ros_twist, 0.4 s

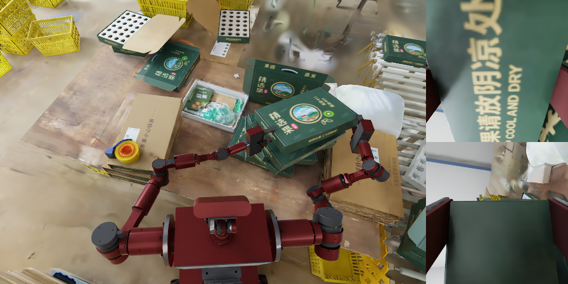R 521 -736 436, 94 -28 -22, -25 -8 -96, 66. L 496 -303 398, 37 -93 0, -21 -8 -97, 66. Camera -113 31 1389, 50 -2 -86, -5 -100 0

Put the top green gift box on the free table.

right_twist: {linear: {x: -0.005, y: 0.029, z: -0.006}, angular: {x: 0.01, y: -0.01, z: -0.01}}
right_gripper: {position: 0.088}
left_twist: {linear: {x: 0.000, y: 0.000, z: -0.001}, angular: {x: 0.00, y: 0.02, z: 0.00}}
left_gripper: {position: 0.025}
